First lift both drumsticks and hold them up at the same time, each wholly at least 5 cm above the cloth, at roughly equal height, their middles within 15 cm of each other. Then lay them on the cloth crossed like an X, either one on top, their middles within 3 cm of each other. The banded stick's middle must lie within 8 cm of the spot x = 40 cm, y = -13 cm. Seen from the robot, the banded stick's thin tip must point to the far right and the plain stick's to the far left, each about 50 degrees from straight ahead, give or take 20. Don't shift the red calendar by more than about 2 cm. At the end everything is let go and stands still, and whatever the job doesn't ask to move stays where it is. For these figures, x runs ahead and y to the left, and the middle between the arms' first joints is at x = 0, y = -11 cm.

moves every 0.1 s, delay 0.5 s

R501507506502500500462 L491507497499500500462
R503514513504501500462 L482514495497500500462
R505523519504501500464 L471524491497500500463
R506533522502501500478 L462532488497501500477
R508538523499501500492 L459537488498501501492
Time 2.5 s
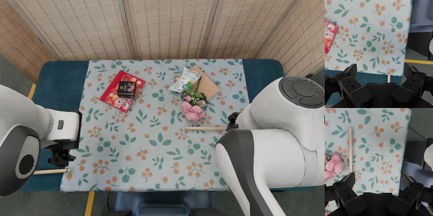C567 R555645282500600496504496400085e559557167 L429641283501600502506502400085e434558162

R509541526 L459540488
R509541528497501500500 L459540488
R510540528 L461539488
R510538529 L461538488
R510536530 L460538488
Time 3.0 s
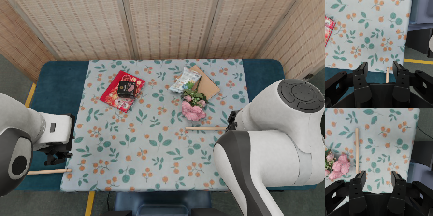C567 R555648287500600502504502400047e559556170 L423644281501600501507501400046e434558163

R510534530 L461538488
R511534531498500499500 L460539488
R511535531 L460540488
R511536531 L461539488
R511538530 L461540487
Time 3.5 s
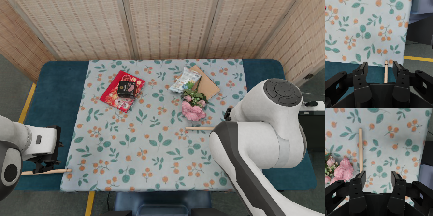C567 R557660295499600502502502400046e558552184 L409656277501600502507502400047e435557164

R511539529 L461540487497501501500
R510539528 L462539487497501501500
R510541525498499499500 L464543487497501501500
R509543523 L466546487497502501500
R509543521 L468547488497502501500
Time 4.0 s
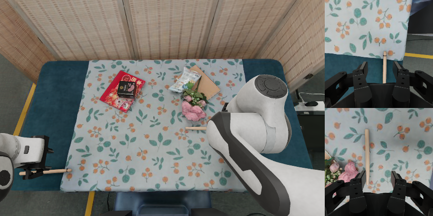C567 R559670305499600502500502400046e558550200 L395666273501600502507502400047e434555170

R508545518 L473551489497502501500
R507544515498499500500 L479551490497502501500
R506540512 L484548491497502501500
R506535510 L489543493497501500500
R505530508 L495537495
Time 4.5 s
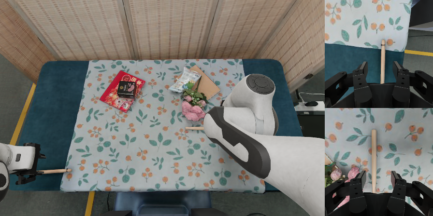C567 R560682312500600502499502400046e558551216 L382678270501600503508502400047e430552182

R504525507 L498531498
R503521505499500500500 L500526499
R503518505 L500522499
R503517504 L500520499
R502516505 L499519499
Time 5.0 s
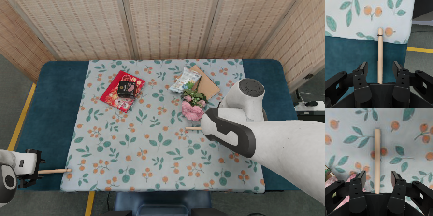C567 R562694315500600500499500400046e559554229 L375692267499600501507501400047e424550197

R502517504 L499518499
R502517504 L499518498
R502515504 L499516498
R502513504 L499513498
R502511504 L499510499
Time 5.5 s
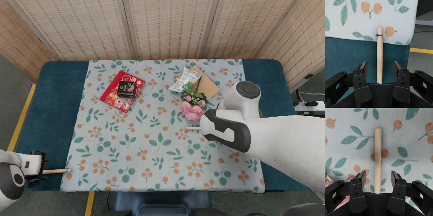C567 R562699316500600500499500400046e559556233 L374699267500600501507501400047e421551206

R502509504 L499508499
R502508503 L498507499
R501506502 L498507499
R501503502 L498507499
R500501501 L499505500
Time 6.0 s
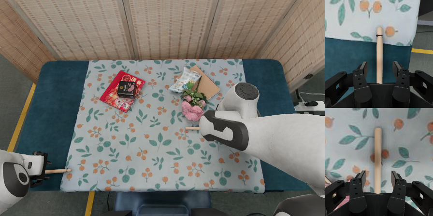C567 R562702316500600500499500400046e559557235 L375702267500600501507501400047e420551210

L499503501
R499498499
R499498499
R499498498
R499498498
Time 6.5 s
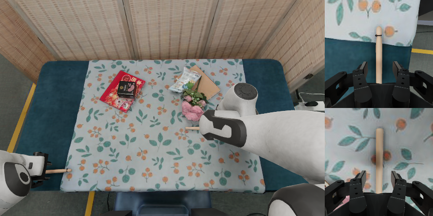C567 R563704317500600499499499400046e559558238 L375703267500600501507500400047e420551212

R499498498
R499498498
R499498498
R499498498
R499498498
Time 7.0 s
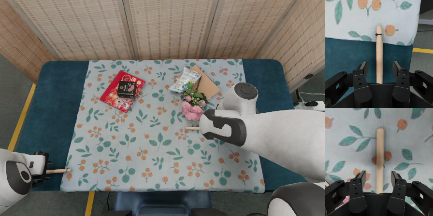C567 R563704317500600499499499400046e559558238 L374704267500600500506500400047e420552214

R499498498
R499498498
R499498498
R499498498
R499498498
R500498498
R500498498
R500498498
R500499498
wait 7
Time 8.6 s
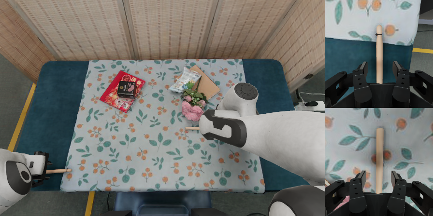C567 R562704317500600500499500400046e559558238 L374704267500600500506500400047e420552214

hold
hold
hold
hold
hold
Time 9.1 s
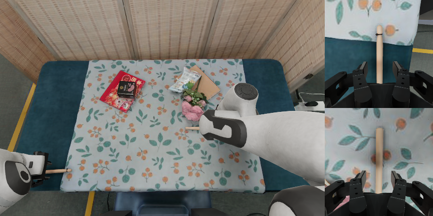C567 R562704317500600500499500400046e559558238 L374703267500600500507500400047e420552213

R501509500 L499509501
R501517500 L498518502
R501525499 L497526502500502501500
R501532500 L496533502499504502500
R501533502 L494534501497504503500
R501531503 L493532499496504503500
R501525505 L490526500496503503500
R501519506 L489520502497503502500
R501514507 L488514504497503502500
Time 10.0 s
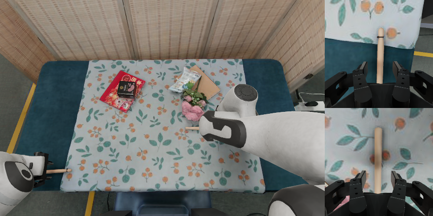C567 R562705316500600500499500400046e559558238 L375705267503600503509503400047e420552215

R501511508 L488511505498503502500
R500509508501500500492 L489510505498503502492
R500509508501500500492 L490510504498503502492
R500509507500500500485 L490510504498503502484
R500508506500500500491 L491510503498502502491
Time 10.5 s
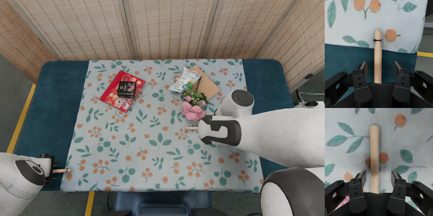C567 R563712315500600499499499400046e559561243 L376712266502600502508502400047e419555224

R500505505500500500484 L494510501498501501483
R500502503500500500491 L497508499498501501491
R500499501500500500470 L499505498498500500470
R500497500500500500479 L500500498499500500479
R500496499500500500481 L501497499500500500480
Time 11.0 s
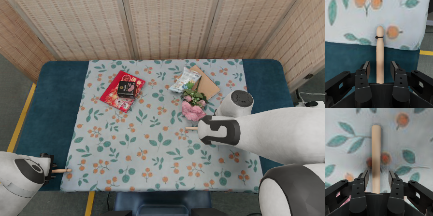C567 R563713316500600500499500400034e559561244 L375712267501600502506502400034e418555226

R500497498500500500485 L502497499500500500485
R500490498500500500485 L503486499500500500485
R500483498500500500485 L503475499500500500485
R495472496 L519465507501497499490
R491461493 L537457515502494498490
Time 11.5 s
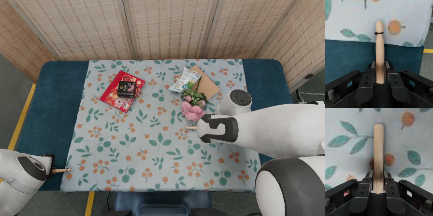C567 R563715317500600500499500400015e559563247 L373715268500600500505500400015e417557230

R482461488 L553462520503493497490
R476465484 L561471520504493497490
R471473479 L562480516503493498490
R476482477 L550488509502494498490
R476487476499503500490 L547491508501494498490
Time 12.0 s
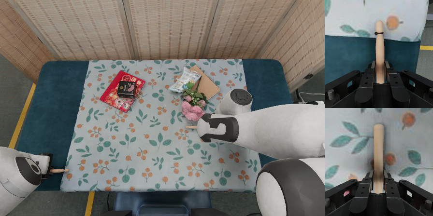C567 R563713318500600500499500400015e559562245 L372711268498600497505497400015e419556227

R477488476499504499490 L546491510501494499490
R475488476499504499490 L550490512501493499490
R479488478499504499490 L543489510501495499490
R478487477499503499490 L544488510501495499490
R478486477500503499490 L544488510501494499490
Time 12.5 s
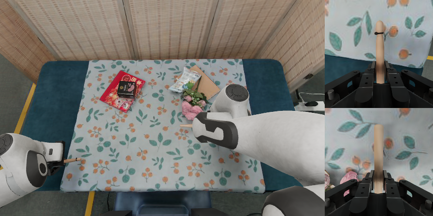C567 R554704317499600501501501400015e557558238 L388704277499600499513499401015e423552216

R475486476500503499490 L548487512501493499490
R480487478500503499490 L540487509501494499490
R479487477500503499490 L541487511500494499490
R479487477500503498490 L541487513500493499490
R477486476500503498490 L545486517500493499490
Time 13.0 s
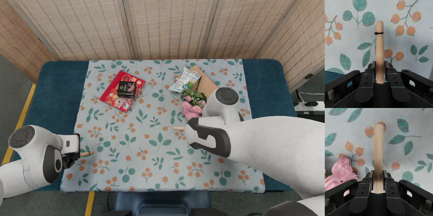C567 R546704313499600500499500400015e555557235 L402703283499600499519499402015e426552217

R481487478499503498490 L539487514500494499490
R481487478499502498490 L540488515500493499490
R481487478500503498490 L541489515500492498490
R479487477500503498490 L544490517500492499490
R483488478500503498490 L537491514500493499490
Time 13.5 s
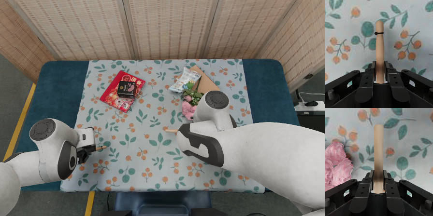C567 R537702309498600500499500400015e553555232 L416702288499600499525500403015e429551217

R482488478500502498490 L538493515499493499490
R482487478500503498490 L539494517499492499490
R480487477500503498490 L543495519499492499490
R484488479500503498490 L536497516499493500490
R483488478500503498490 L538498517498493500490
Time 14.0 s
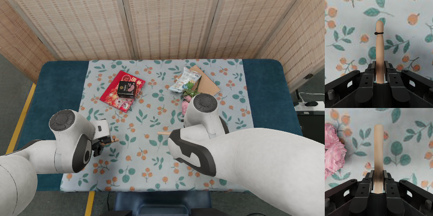C567 R527700306498600500498500400015e551555229 L431699295499600501530501405015e432551217

R483488478500503498490 L539498518498492500490
R481487477500503498490 L543497520498492500490
R485488479500503498490 L536497517499493499490
R484488479500503498490 L538497517499493499490
R485488480501503498490 L537497517498493499490
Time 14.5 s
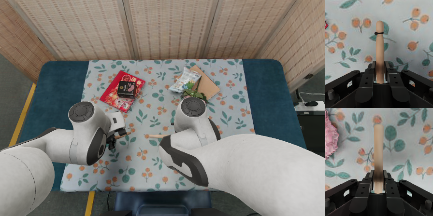C567 R518699302498600500497500400015e549554227 L445697300500600501536501407015e435552219

R485488481501503498490 L536497516498492500490
R487488481500503498490 L534497516498493500490
R492489484500503498490 L526497512499494500490
R495490486500503498490 L521498510499495500490
R497490488500504498490 L517497508499495500490
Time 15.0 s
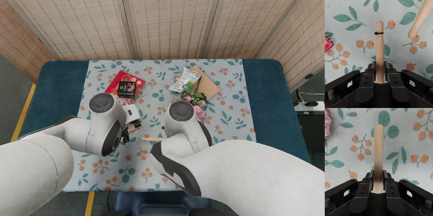C567 R510698298498600499497499400015e548553225 L458696307500600501542501409015e439554224

R497490488500504498490 L515497507499495500490
R498490488500503498490 L514496506499495500490
R498490489501503498490 L513496505499496500490
R498490490501503498490 L513496505499496500490
R498490490501503498490 L512496505499496500490
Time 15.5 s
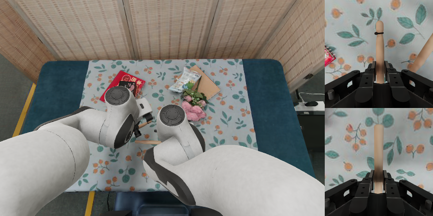C567 R504696295498600499497499400015e547553223 L468695311500600501546501411015e442555228

R499490490500503498490 L512496505499496500490
R500491491500503498490 L510497503499497500490
R502491492500503498490 L507497502499497500490
R503491493500503498490 L505497500499497500490
R504491494500503498490 L503497500499497500490
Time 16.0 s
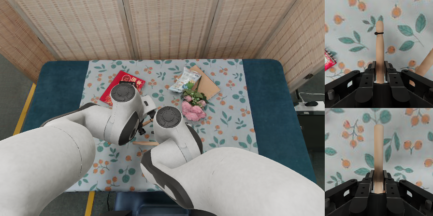C567 R501696293498600499496499400015e546553223 L472695313500600501549501413015e443556230

R504491494501503498490 L503497500
R503491494501503498490 L503496500
R503492494501502498490 L503497500
R503494495 L503497500
R504497496 L502498499
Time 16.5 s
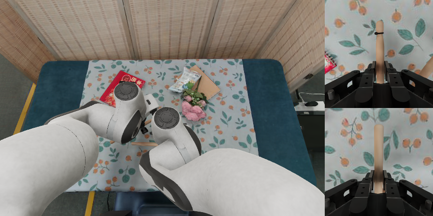C567 R500696293498600499496499400015e546553222 L474695314500600501549501413015e444556231

R505500497
R505503498
R503503500
R501502502
R500501503
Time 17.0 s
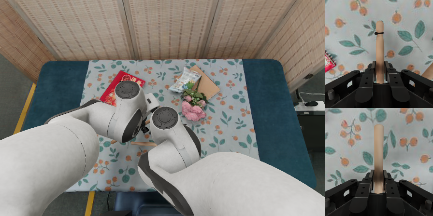C567 R500693292499600499493499400015e547552220 L475694315500600500551500414015e444556231

R500501503
R499501503
R499501503
R500501503
R500501503
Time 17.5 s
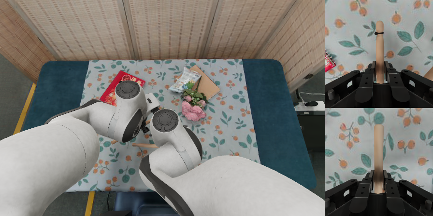C567 R501694290500600500494500400015e547552219 L475694315500600500552500414015e444556231

R500501502
R500502502
R500502501
R500502501
hold
hold
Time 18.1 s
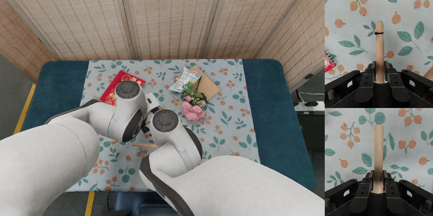C567 R501693291500600500494500400015e547552219 L475694315500600500552500414015e444556231

R500508504499506500490
R500513507499512500490
R501525512499519500490
R500534516499524500490
R499542516499527500490
R497547516498528500490
R495543513498528501490
R493537510498528501490
R492526507499525500490
R492518506499523500490
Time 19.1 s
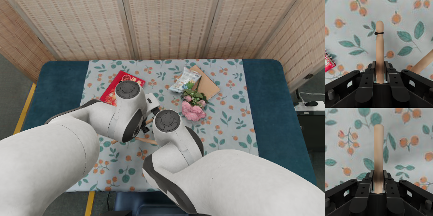C567 R503698293500600502475502403015e546553224 L475694315500600500552500414015e444556231

R492510505500515500490
R492506505500508500490
R493504504500504500490
R494503504
R494503504
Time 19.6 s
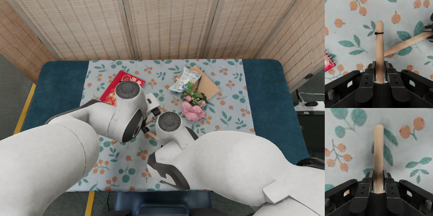C567 R504711296500600500443500418015e542559236 L475694314500600500552500414015e444556230

R494503503
R494503503500501500531
R494503503500501500531
R496493502499500500531
R498482501499500500521
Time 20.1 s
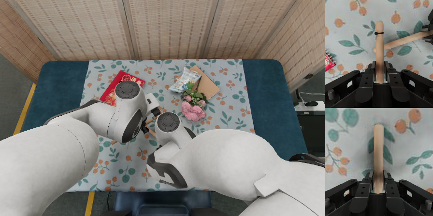C567 R503713296500600500435500424015e540560238 L475694314500600500552500414015e444556230

R504468499499500500510 L507502499500499500490
R509455495 L514503497501498499490
R513443492 L521504494501496498490
R513447490 L521504495501496498490
R525452485499499501538 L529505492502494498490
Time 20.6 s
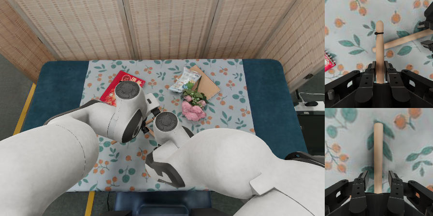C567 R502713297500600501435501424041e540560238 L475694314500600500552500414015e444556230

R537461480499498501538 L536507491502492498490
R548467475499498501536 L543508489503491498490
R544474475499498501525 L537508491502493498490
R546476475499498501513 L537514491502493498490
R547477475 L536519491502492498490
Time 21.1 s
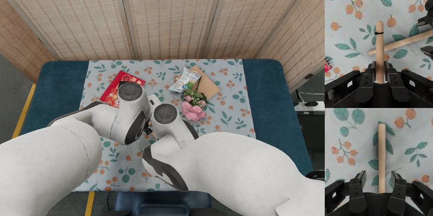C567 R502702300501600501433501425048e543556231 L479694313502600500552499415015e445556230

R551478474 L539523492502491497490
R544481475 L533523494501493498490
R545481474 L527529497502491497490
R545482473 L521535500503489497490
R535484475 L514535503503489496490
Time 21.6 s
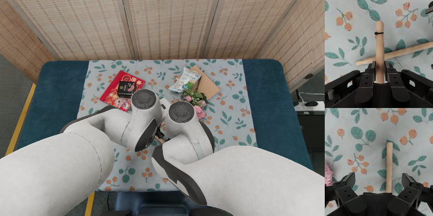C567 R514694297501600501433501426085e549552220 L491694309504600503558500419015e448556229

R524487478 L510534502503489497490
R513490481 L507527503502492498490
R507492482500497502500 L506520503501494499490
R506494484499497501500 L506513504501496499490
R506494484499497501500 L506509504500497499490
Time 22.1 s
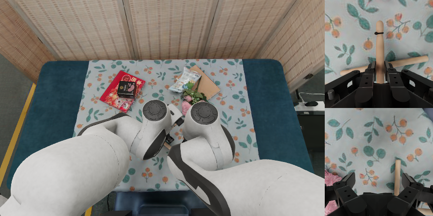C567 R529690294502600500433501426085e555550212 L500701306507600507565500424015e452559232

R505493487 L506508504500497499490
R503492492 L505508504
R501492497 L506507504500498500532
R500494500 L506507504500498500532
R499497501 L506497504500498500532
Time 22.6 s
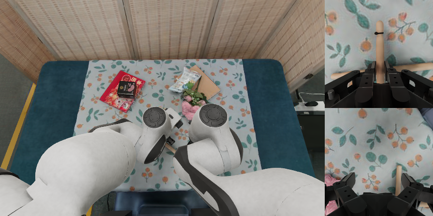C567 R532689292501600500434501425085e557550207 L501707305509599508569500428015e454561236

R499500502 L505486504501499500523
R499502502 L503469504499500502511
R499503502 L500459502497500503500
R499503502 L497452500496500505500
R499503502 L496451499497500505500
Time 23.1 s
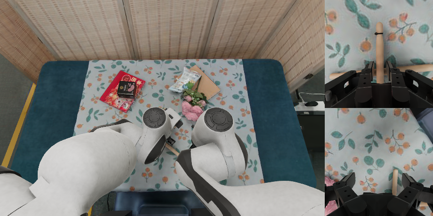C567 R534687288500600500435500424085e558549202 L501708305509599508570500429030e455561236

R499503502 L495460497498500504500
R499503502 L493467496498501505538
R499503502 L492474496497501505538
R499503502 L491478496497501505537
R499503502 L492479498498501505525
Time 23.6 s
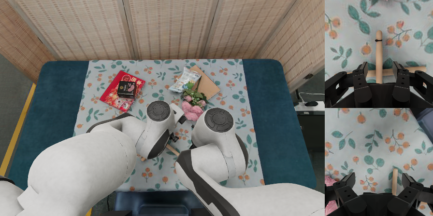C567 R533686288500600500435500424085e558549201 L504700307508599506571499430047e454560233

R499503502 L492480498498501505514
R499502503 L491480498498501505500
R499501504 L491480498499501505500
R499499504 L491480499499501505500
R499499503 L491482499500501505500
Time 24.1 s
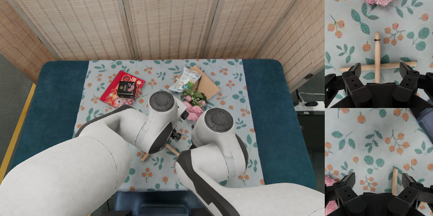C567 R533686288500600500435500424085e558549201 L504692306506600502571498430076e451557228

L491485498500501505500
L490488498500501504500
L490489498500501504500
L490490498501501504500
L490490498501501504500
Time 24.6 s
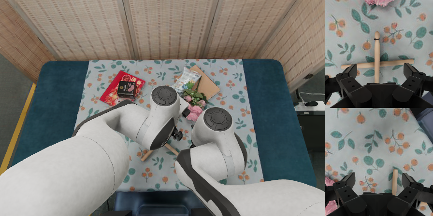C567 R533687289500600499435500424085e558549203 L504688306504600500572497430085e450556227

L492490498501501503500
L495492498
L497495498
L498500498
L499503498
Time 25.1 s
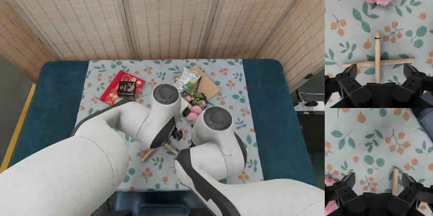C567 R533687289500600500435500424085e558549203 L504687306502600499571498430085e450556227

L499504498
L499504498
L500503499
L500502500
hold
